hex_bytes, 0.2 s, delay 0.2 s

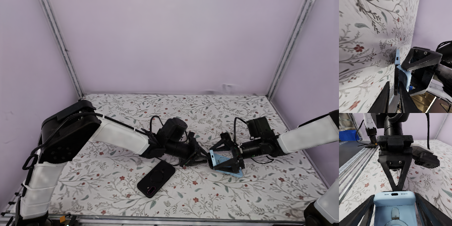R 164 560 406, -93 36 -2, -1 2 100, 74. L 132 569 411, 87 50 3, 50 -87 4, 22. Camera 643, -1 64 77, 100 1 0

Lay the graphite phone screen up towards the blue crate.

800800800800800800A4C80080982A7F17F780ED3B
